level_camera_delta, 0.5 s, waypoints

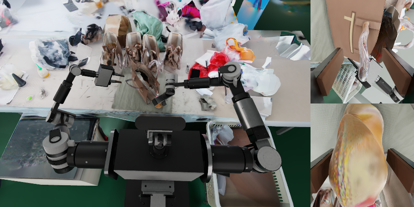R 25 1096 667, -22 91 34, -84 0 -54, 60. L -240 927 744, 79 56 24, 45 -81 38, 46. Camera 1160, 0 86 51, 100 0 0

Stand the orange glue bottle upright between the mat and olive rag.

R524475497500501500491 L500500500500500500499
